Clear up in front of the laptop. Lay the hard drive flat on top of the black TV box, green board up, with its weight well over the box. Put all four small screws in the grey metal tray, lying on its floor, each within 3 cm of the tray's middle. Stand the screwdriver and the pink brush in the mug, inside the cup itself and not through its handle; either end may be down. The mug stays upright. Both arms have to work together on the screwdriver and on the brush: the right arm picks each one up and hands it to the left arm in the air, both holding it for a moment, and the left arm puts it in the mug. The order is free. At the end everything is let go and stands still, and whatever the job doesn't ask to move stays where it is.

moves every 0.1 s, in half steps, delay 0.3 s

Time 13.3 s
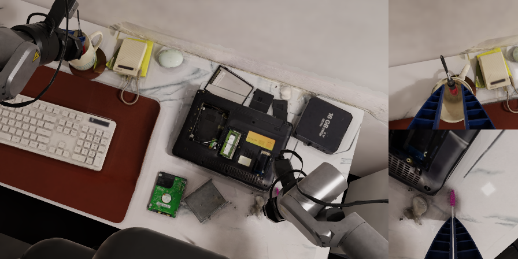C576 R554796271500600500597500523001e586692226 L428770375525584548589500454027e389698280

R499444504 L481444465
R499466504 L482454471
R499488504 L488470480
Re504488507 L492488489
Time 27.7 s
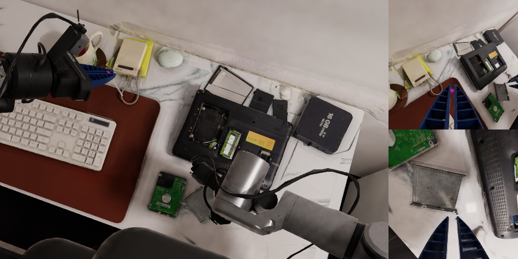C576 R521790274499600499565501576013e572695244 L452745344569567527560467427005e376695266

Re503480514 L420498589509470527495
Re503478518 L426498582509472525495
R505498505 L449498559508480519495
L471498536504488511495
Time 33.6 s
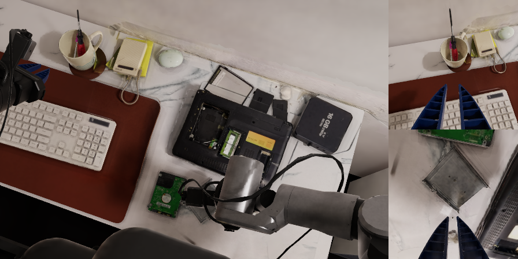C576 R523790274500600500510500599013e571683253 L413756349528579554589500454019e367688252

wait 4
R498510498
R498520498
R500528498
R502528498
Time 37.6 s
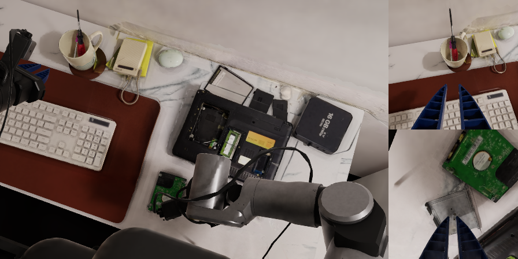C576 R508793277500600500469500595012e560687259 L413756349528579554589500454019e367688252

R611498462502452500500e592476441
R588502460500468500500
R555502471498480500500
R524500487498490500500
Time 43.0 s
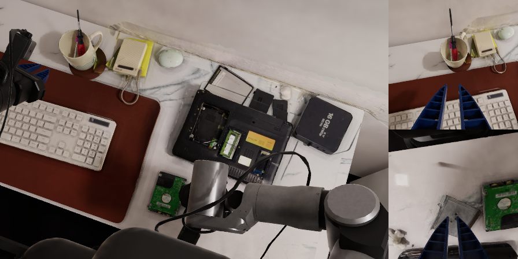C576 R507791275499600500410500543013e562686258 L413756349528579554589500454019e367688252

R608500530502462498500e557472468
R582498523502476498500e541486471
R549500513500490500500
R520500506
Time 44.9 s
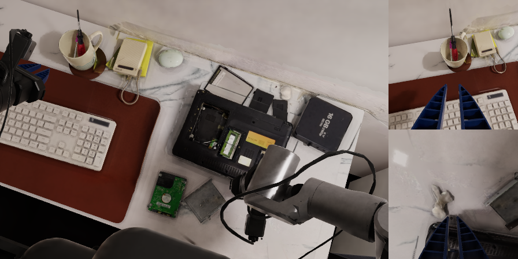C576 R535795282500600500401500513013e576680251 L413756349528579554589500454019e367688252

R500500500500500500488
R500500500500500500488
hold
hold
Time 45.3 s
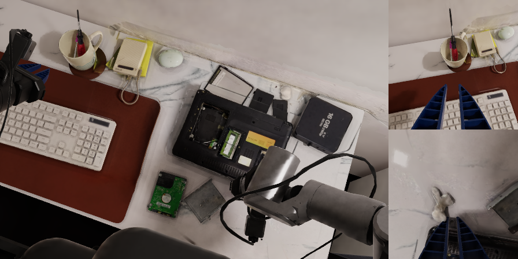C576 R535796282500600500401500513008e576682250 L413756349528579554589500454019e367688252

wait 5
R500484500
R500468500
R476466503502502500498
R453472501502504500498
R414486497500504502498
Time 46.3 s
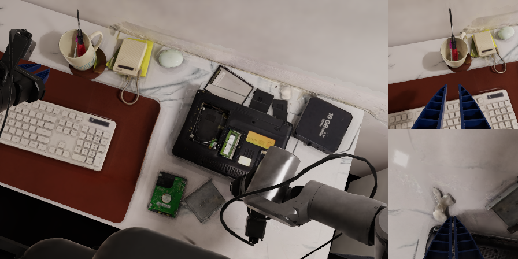C576 R535795281500600499401500513003e576682250 L413756349528579554589500454019e367688252

R391496495500508502498
R395502494500506502498
R414504497500504502498
R449518498e462532503
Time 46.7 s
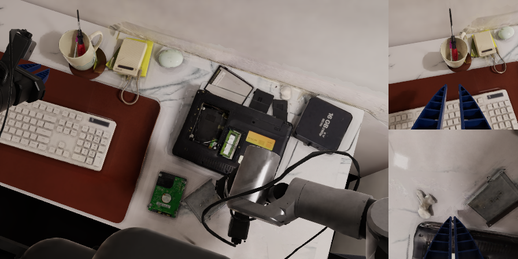C576 R524791281501600500402501518003e572682253 L413756349528579554589500454019e367688252

R475530499e475532495
R495524495
R498512498
R500506500
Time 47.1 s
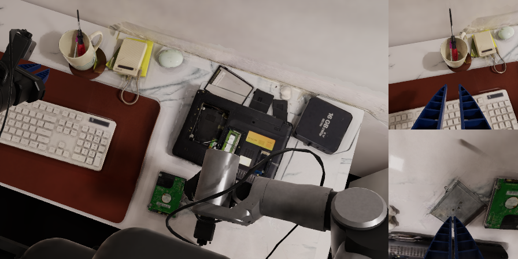C576 R509793280499600500402499520003e562688257 L413756349528579554589500454019e367688252

hold
hold
hold
R500500498500500500514
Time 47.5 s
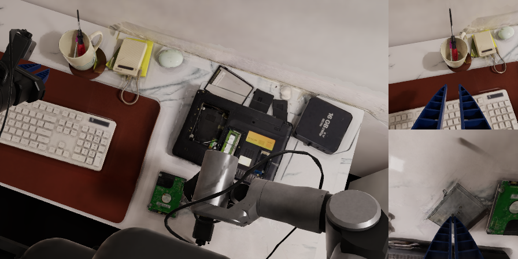C576 R508795280499600500402499521003e561690256 L413756349528579554589500454019e367688252

R500500498500500500510
R500486500500500500505
R500472500
R484458503504502499500
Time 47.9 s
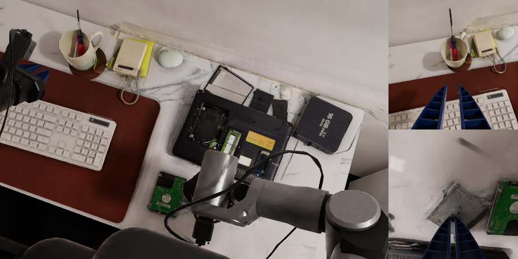C576 R508795280500600500402500521010e561690256 L413756349528579554589500454019e367688252

R468452502506504499500
R434468499512504500540
R414486499516506501540
R402494489516504501540
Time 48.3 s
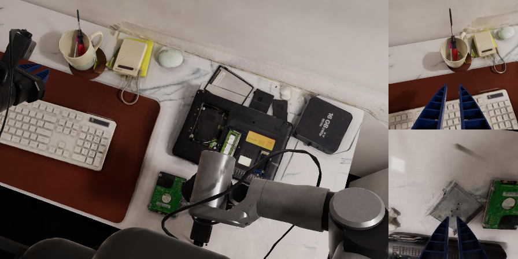C576 R507790279500600501403500523013e560689257 L413756349528579554589500454019e367688252

R404498486516506499536
R428500488510504500523e430504516
R456500492506502501509e453488518
R487498507505500497500
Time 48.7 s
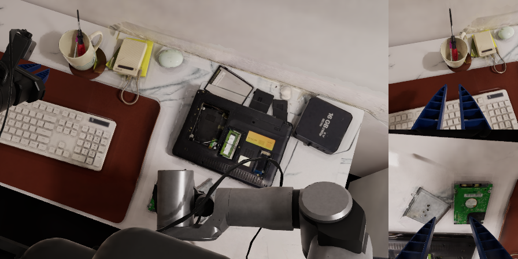C576 R490786279501599513404497528064e550692260 L413756349528579554589500454019e367688252

R495498503
R503500504
hold
R503498504
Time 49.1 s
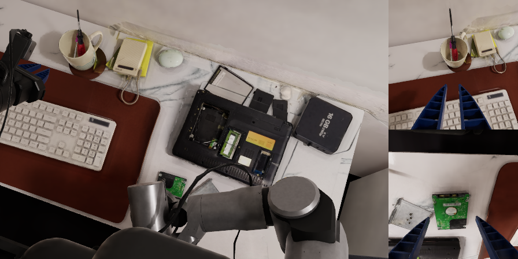C576 R481787278501599517404496529080e540692262 L413756349528579554589500454019e367688252

R501498504
hold
hold
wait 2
R499514494
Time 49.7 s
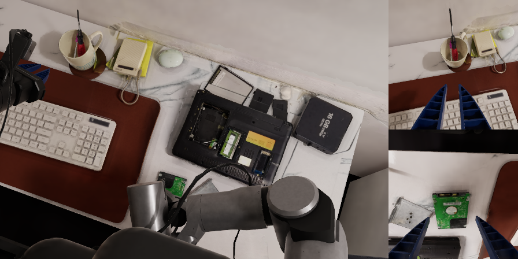C576 R482786278502598517404497529080e540692262 L413756349528579554589500454019e367688252

R497530486500498500500
R499540484
R500540488
R499530494
R499520494
R499510496500500500460
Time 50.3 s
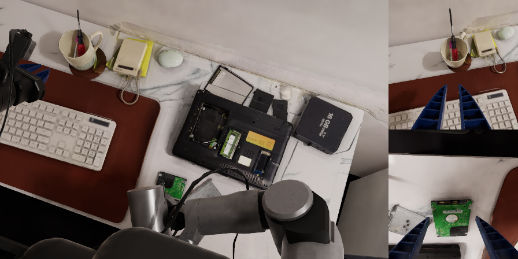C576 R481792277502598518404496528080e539694261 L413756349528579554589500454019e367688252

R499504496500500500460
R499502496498500502460
R499502496498500500460
R499502496498500500460
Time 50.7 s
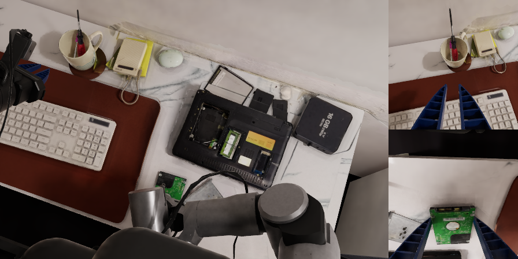C576 R481795277502598518404497528070e538696260 L413756349528579554589500454019e367688252

R499486496
R499468496
R505432507
R513406512
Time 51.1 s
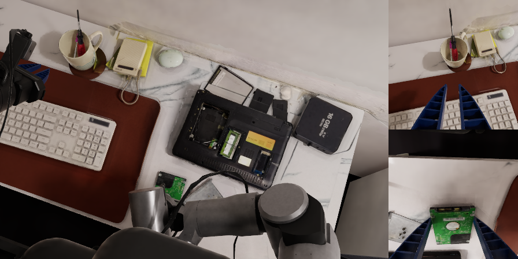C576 R481795276502598517404497528070e538695260 L413756349528579554589500454019e367688252

R545422530502502502490
R574450543502504502490
R602476553502508500490e581436506
R609488556502508500490e583436498
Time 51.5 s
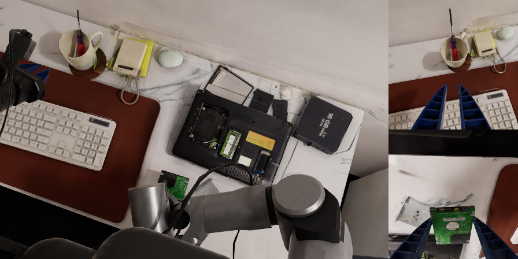C576 R484782276502599516404497529070e544689263 L413756349528579554589500454019e367688252

R624492561504506497490
R621494557502508500490
R621494556502510500490
R624494559502510498490
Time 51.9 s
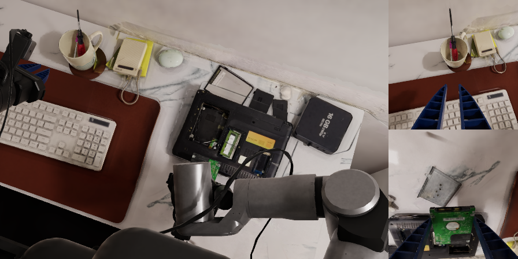C576 R504778287502599517406496533070e560679263 L413756349528579554589500454019e367688252

R624494559502510498490
R622494561502510500490
R624494561502510500490e538490468
R625492563502512498490e529496472
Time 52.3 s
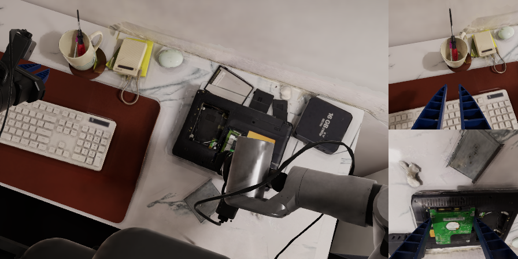C576 R529777297503599517407496538070e574672256 L413756349528579554589500454019e367688252

R621496557502512500490
R620496560502510500490
R616510552502510500490
R606522552502510500490
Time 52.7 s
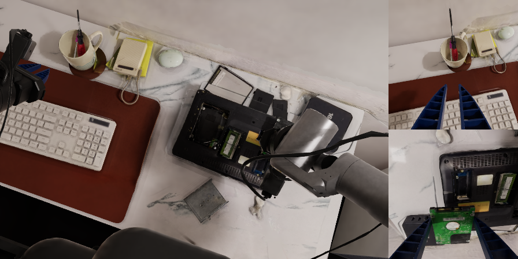C576 R553777309504599516410497543070e581670251 L413756349528579554589500454019e367688252

R570528533500506500490
R541522522
R514512509
R505502505
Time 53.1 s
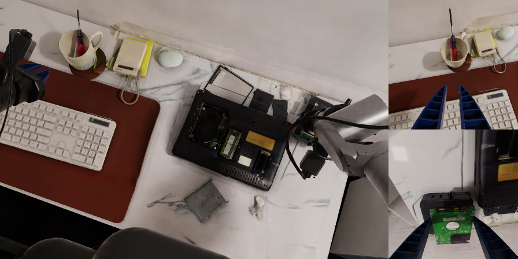C576 R575780319505599516412497547070e580672251 L413756349528579554589500454019e367688252

R497498505
R497498505
R497498505
R499498504
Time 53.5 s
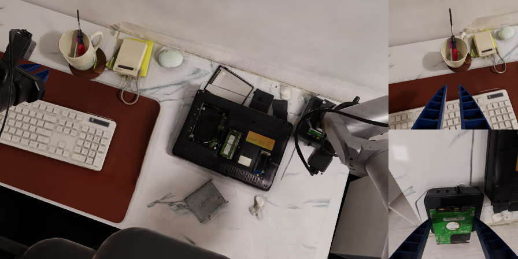C576 R579782320505599516412497548070e578675252 L413756349528579554589500454019e367688252

hold
hold
hold
hold
R498508500
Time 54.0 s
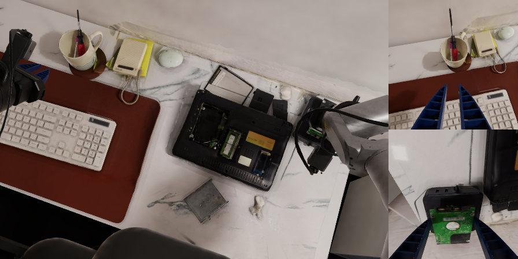C576 R579782321505599516412497548070e578675252 L413756349528579554589500454019e367688252

R498516500
R500522498
R502522498
R502518498
R500514498
R500508500
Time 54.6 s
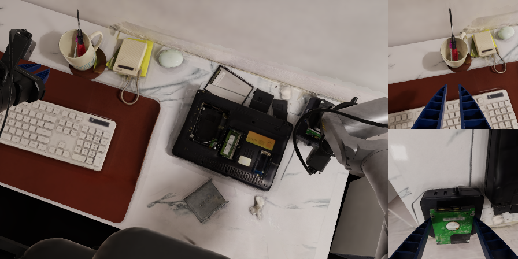C576 R579785321505598517412496547070e576677252 L413756349528579554589500454019e367688252

hold
R500500498500500500515
R500500498500500500515
R502500498500500500513
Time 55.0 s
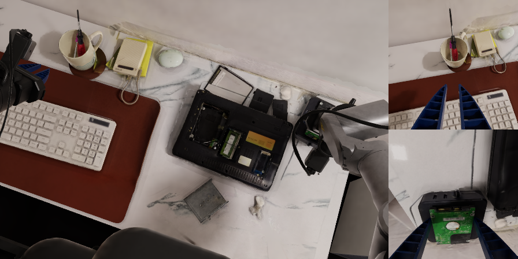C576 R579788321505598517412496548070e575679253 L413756349528579554589500454019e367688252

hold
hold
hold
hold
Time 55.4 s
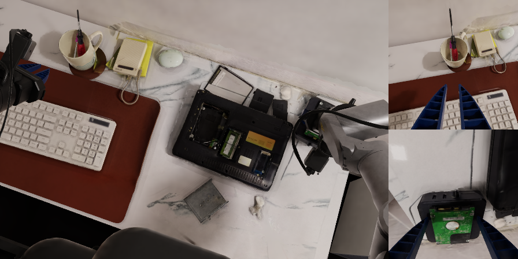C576 R579788321505598517412496548083e575679253 L413756349528579554589500454019e367688252

R499482496
R499460494
R490440471
R482430449
R479448445
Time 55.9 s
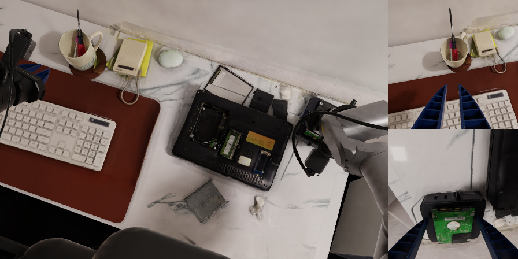C576 R579786320505599516413496548084e578677251 L413756349528579554589500454019e367688252

R481466457
R489486476
R499494494
R500496502
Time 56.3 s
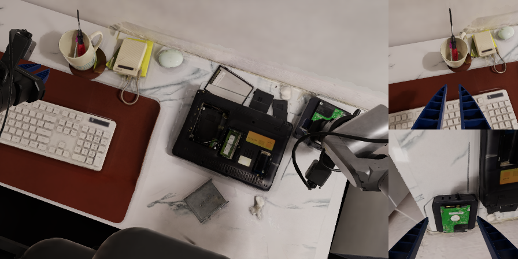C576 R576775311505598517413496549084e587667245 L413756349528579554589500454019e367688252

hold
hold
hold
hold
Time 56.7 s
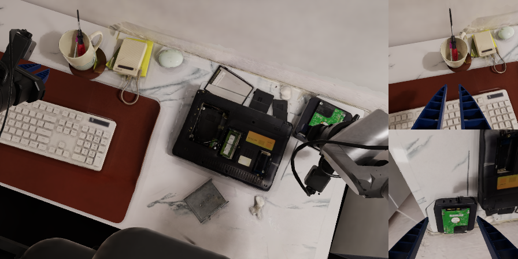C576 R575774308505598517412496548084e588665243 L413756349528579554589500454019e367688252

hold
hold
hold
hold
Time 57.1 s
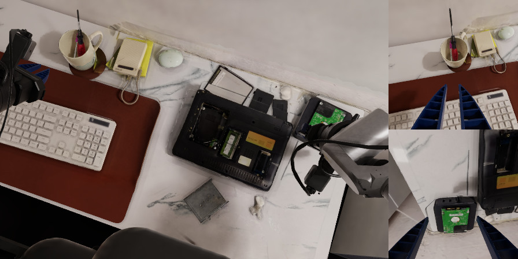C576 R575773309505598517412496548084e588665243 L413756349528579554589500454019e367688252

hold
hold
hold
hold
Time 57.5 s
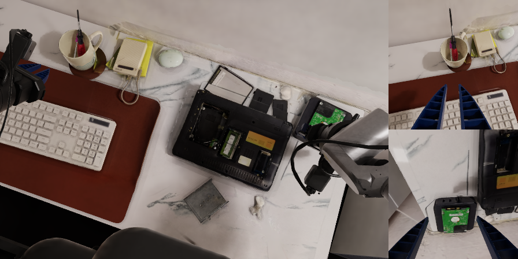C576 R575773309505598517412496548084e588665243 L413756349528579554589500454019e367688252

hold
hold
hold
hold
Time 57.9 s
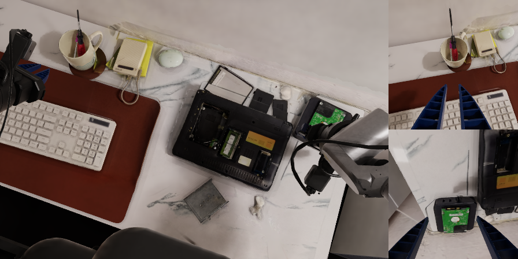C576 R575773309505598517412496548084e588665243 L413756349528579554589500454019e367688252

done
